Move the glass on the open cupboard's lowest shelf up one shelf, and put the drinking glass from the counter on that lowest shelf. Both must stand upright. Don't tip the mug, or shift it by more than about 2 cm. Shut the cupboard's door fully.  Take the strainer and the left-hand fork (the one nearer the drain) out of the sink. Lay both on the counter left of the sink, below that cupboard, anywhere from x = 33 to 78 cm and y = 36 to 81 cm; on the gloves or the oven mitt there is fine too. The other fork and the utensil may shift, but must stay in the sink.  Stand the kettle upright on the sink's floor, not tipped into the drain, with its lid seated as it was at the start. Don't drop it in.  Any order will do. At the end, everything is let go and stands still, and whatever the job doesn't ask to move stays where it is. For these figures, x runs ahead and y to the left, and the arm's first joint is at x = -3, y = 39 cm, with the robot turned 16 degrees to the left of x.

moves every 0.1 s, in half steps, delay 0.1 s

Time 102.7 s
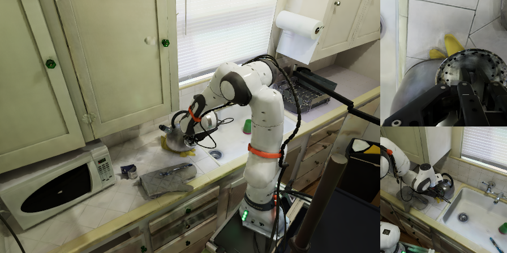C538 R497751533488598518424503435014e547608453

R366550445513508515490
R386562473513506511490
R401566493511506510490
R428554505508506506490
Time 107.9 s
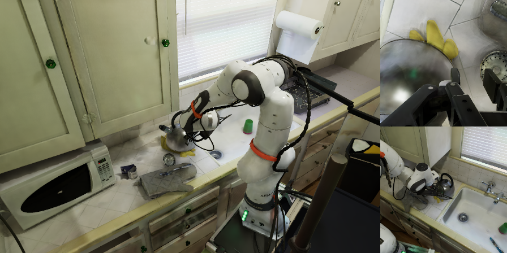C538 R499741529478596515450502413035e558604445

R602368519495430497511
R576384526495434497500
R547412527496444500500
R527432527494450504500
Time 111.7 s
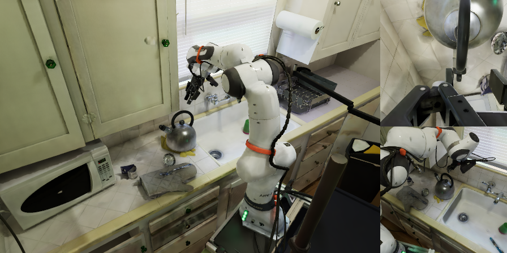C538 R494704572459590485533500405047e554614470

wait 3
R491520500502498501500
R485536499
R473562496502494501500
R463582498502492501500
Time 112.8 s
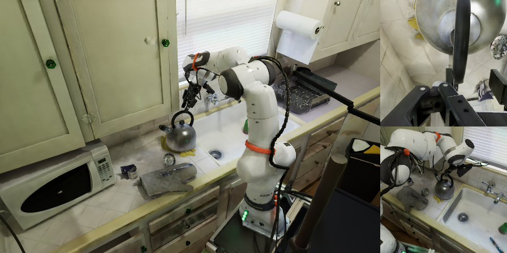C538 R488717568460590483535498406047e551616472

R474550512505496503500
R476544513505498503500
R482532514505498503500
R487524513
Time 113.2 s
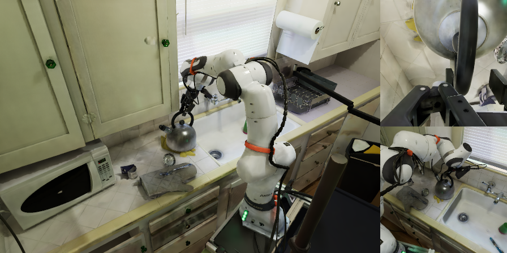C538 R486723568460590483535498406047e549617474

R488516514
R490512515
R491512513
R491512513
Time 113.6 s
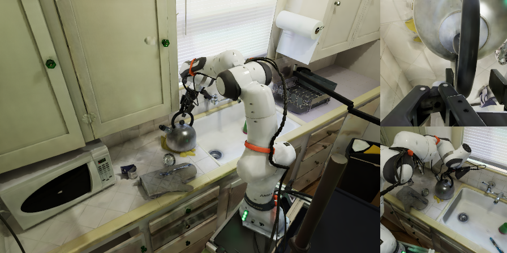C538 R486723568460590483535498406047e549618474

R492510512504498502460
R496508509502498501460
R496504507500498500460
R499500506500500500466
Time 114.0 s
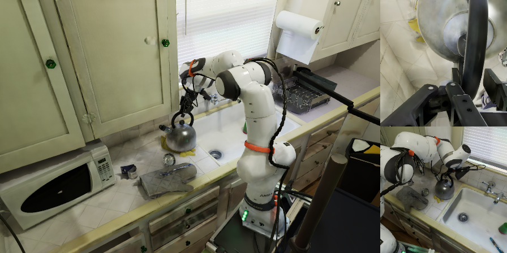C538 R485725569460590484536500407029e548618475

R499496506500500500476
R499498502499500502482
R503474504499500502482
R506450505499500502482
R525426512500504500490
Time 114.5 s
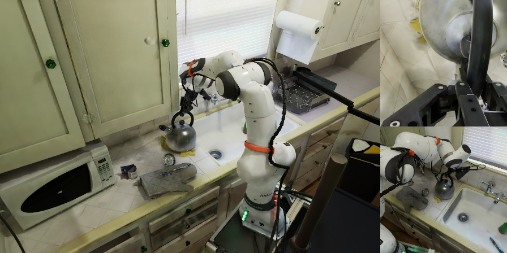C538 R485725570459590485536501407018e548618475

R542404519500508500490
R582408529502522496490
R618422536501534494490
R646440539503544490490
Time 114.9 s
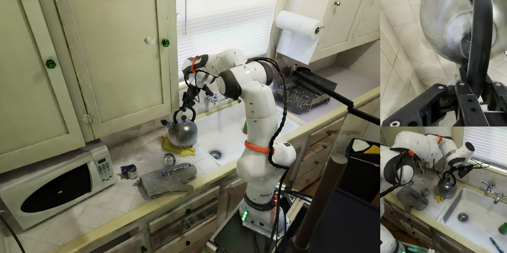C538 R491717576458590490529503404018e551617474

R658456536503550490490
R659466534504552488490
R653470533505552489490
R647472532507552490490
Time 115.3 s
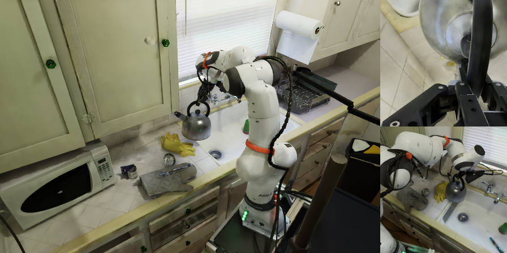C538 R512716585459591500510504401018e556615473

R641472534507554490490
R627482527507554490490
R610490521507552490490
R588514512506550492490
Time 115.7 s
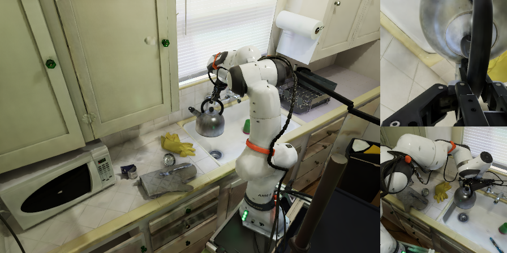C538 R533717593464593512485507401018e560614472

R571534506503550495490
R546566496502550496490
R528590494501552498490
R510604494502550501490
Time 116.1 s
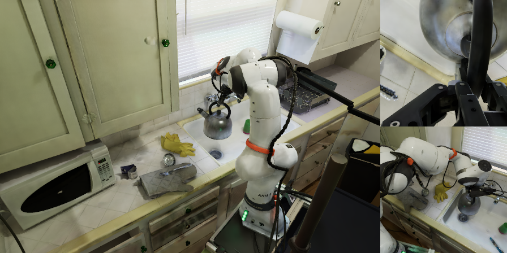C538 R544726594471594521463509407018e560615474

R496610494502548501490
R489600495502534501490
R487590496504522500490
R487578498504512500490
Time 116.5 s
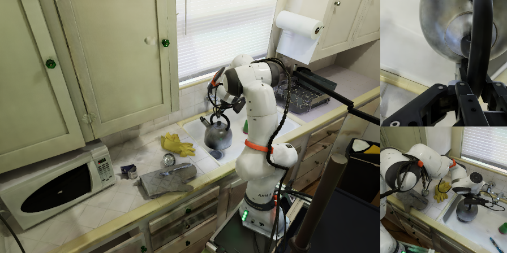C538 R544746592476594525446508416018e556620480

R489570499506508501490
R495550502506504501490
R499532506506502501490
R501504512506500501490
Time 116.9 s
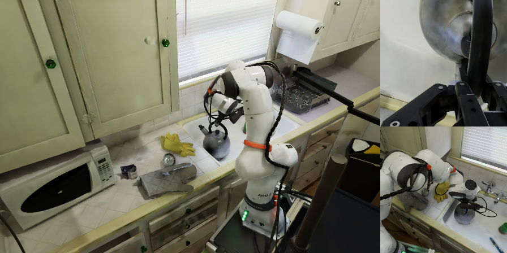C538 R543761590478594525443508418018e554626486

R500482518508500502490
R498468521508500502490
R497464521507500504490
R496466518507500504490
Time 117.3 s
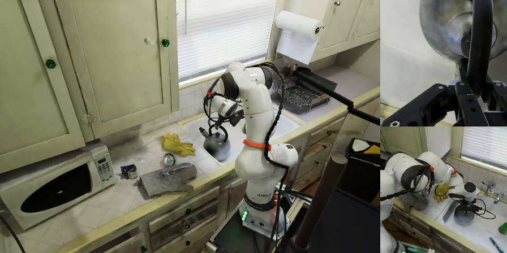C538 R543765589478594525443508419018e554628488

R497468516505500503490
R498470513
R499474506
R499482497
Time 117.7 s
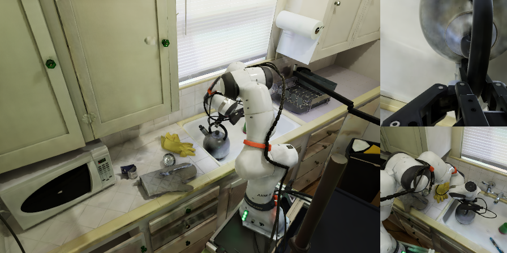C538 R543762592477593527442510419018e555627488

R499490493
R501498489
R502502487
R502504487
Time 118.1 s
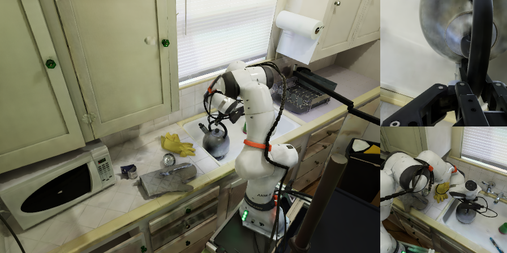C538 R543760593477593528442510419018e555626487

R500502491
R500500496
hold
hold
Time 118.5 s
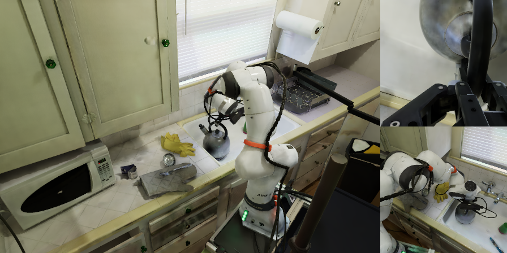C538 R543761591477593528442510419018e555626486

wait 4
R500508500
R498514499
R499516497
R500522500
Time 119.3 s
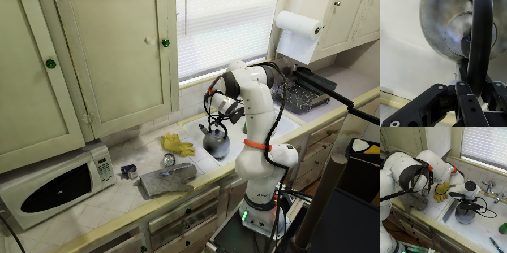C538 R542761591477593527442510419018e555626486

R502526501
R503526504
R504530506
R503532508
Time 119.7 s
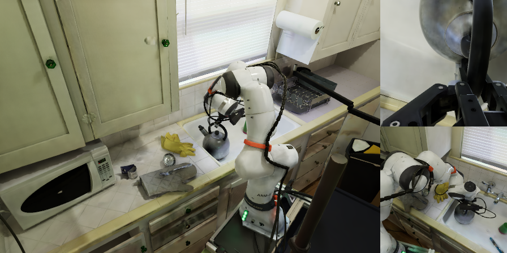C538 R542762590476594526443508418018e555626487

R504532511
R503532513
R503534513
R502532514
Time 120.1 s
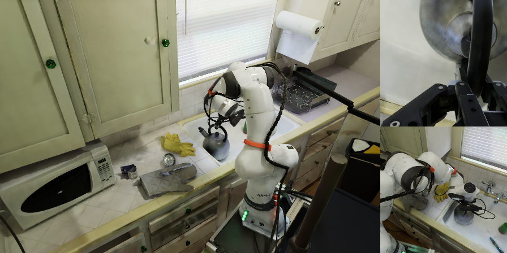C538 R542764589476594526444508418018e556627488

R502534514
R501534516
R503530517
R502528519
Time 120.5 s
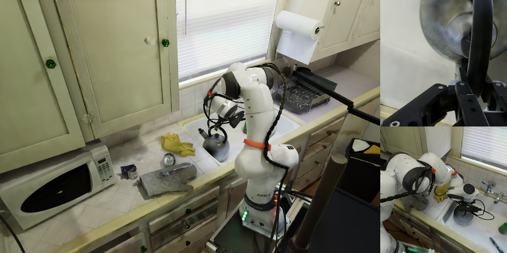C538 R542767588476594526444508418018e556628489

R500500500500500500490
R500500500
hold
hold
hold
hold
hold
R500504500
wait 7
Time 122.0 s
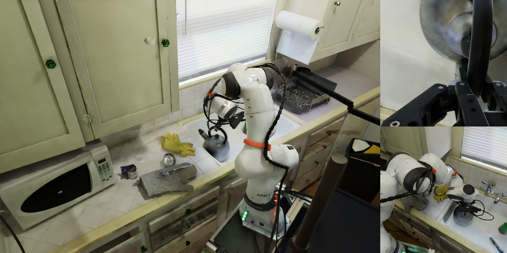C538 R542768588476594525444508418018e556628489

R500528500
R500532500
R499534502
R499530506
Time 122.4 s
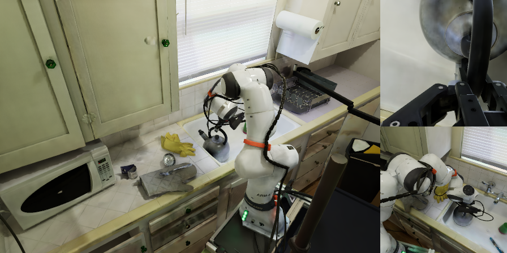C538 R542769587476594525444507418018e556629489

R499522511
R499518515
R500516518
R500518518
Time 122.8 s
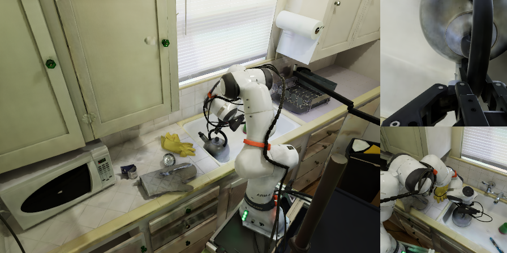C538 R542772586476594524444507417018e555630490

R500522518
R500524518
R498524517
R498526517
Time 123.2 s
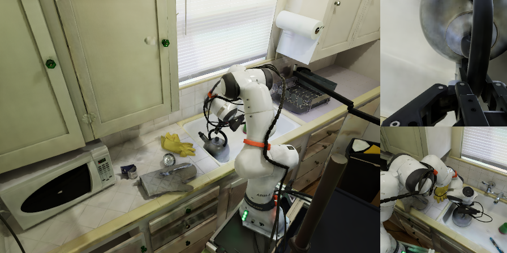C538 R542772586476594524444507417018e556630490

R499530515
R499532515
R500500500500500500490
hold
hold
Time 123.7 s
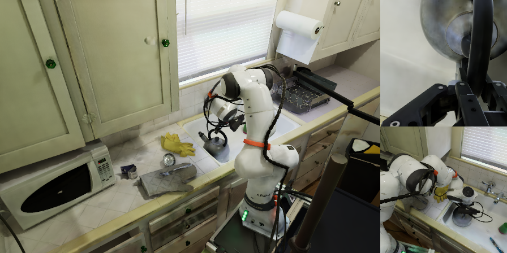C538 R542772586475594525444507417018e556630491

hold
hold
hold
hold
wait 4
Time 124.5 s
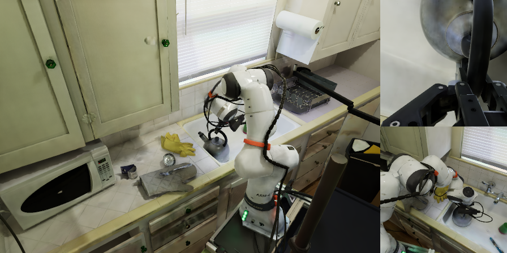C538 R542772586475594525445507417018e557630491

hold
hold
R502502505
R503504513
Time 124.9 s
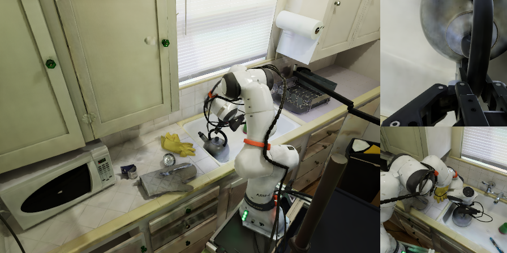C538 R542772586475594524445507417018e557630491

R503504513
R503504513
R503504513500500500532
R503504513500500500532
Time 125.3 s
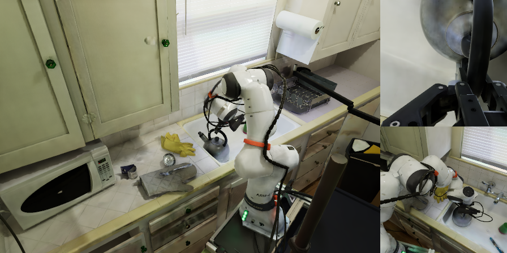C538 R542772586475594524444507417018e557630491

R503504513500500500532
R504508504500500500522
R509496491498500499513
R513480482
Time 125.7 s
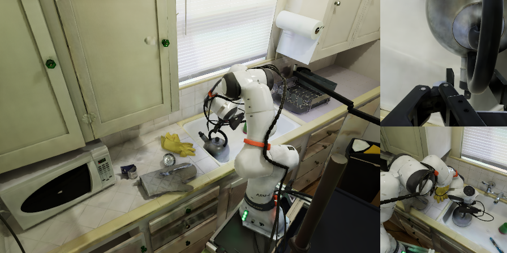C538 R542770589475593526444508418048e557630491

R519450471
R521422461
R523392440497498501514
R524372425497498501514
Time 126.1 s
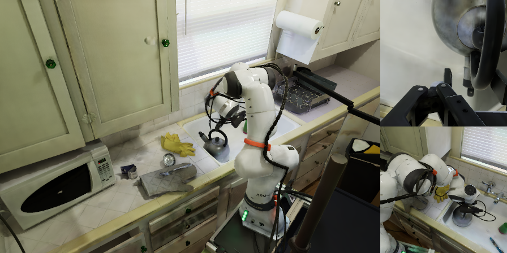C538 R545765589476593526444509418051e558627487

R522362410495498502525
R518364400495500502515
R515380402495500502521
R510398407496500503514
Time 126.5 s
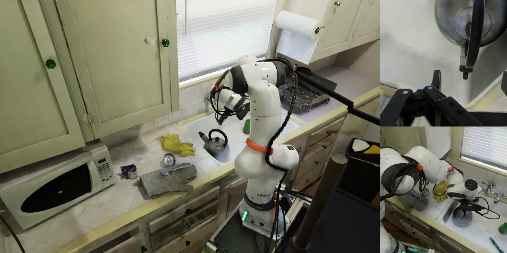C538 R550746583477593527444509418075e561615475

R506426420496498503510
R501448434
R498474450
R494490463
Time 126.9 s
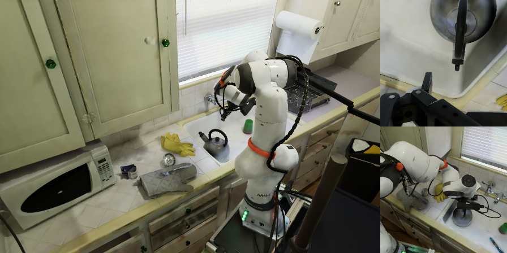C538 R553733575476593527444509418089e565608462

R492500471
R491502478
R492502480
R492500480
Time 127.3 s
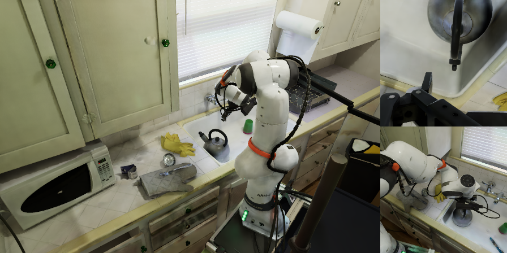C538 R553733573476593526444509418089e565607460

R493500483
R495498488
R497496492
R499496497
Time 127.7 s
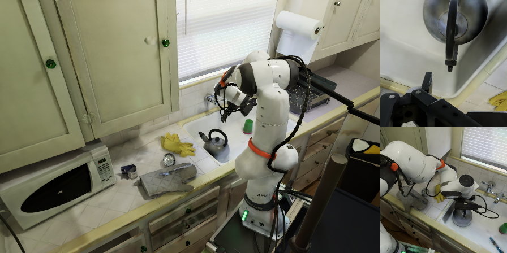C538 R551733571475594525444508417089e565607459

hold
hold
hold
hold
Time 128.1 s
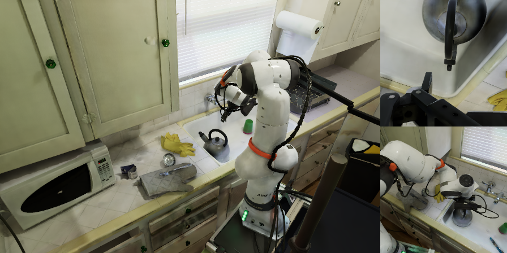C538 R551733571475594525444507417089e565606458

hold
hold
hold
hold
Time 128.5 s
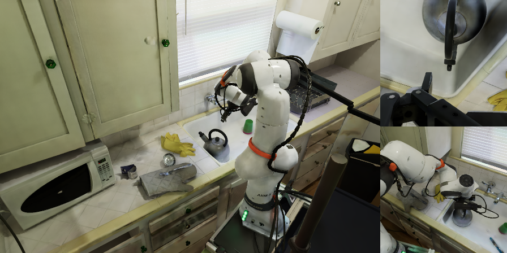C538 R551733571475594525444507417089e565606458

hold
hold
hold
hold
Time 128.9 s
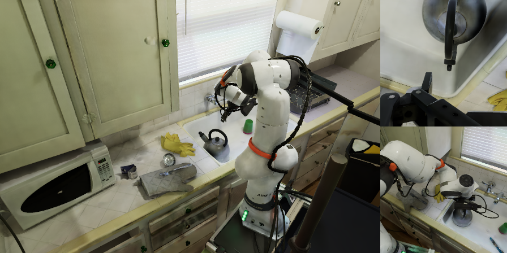C538 R551733571475594525444507417089e565606458

hold
hold
hold
hold
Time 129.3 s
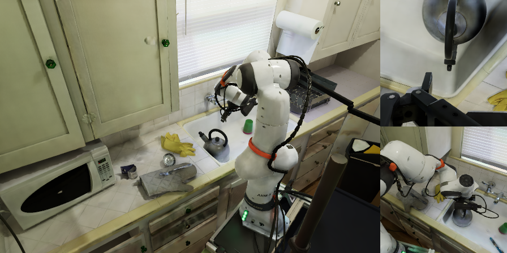C538 R551733571475594525444507417089e565606458

done
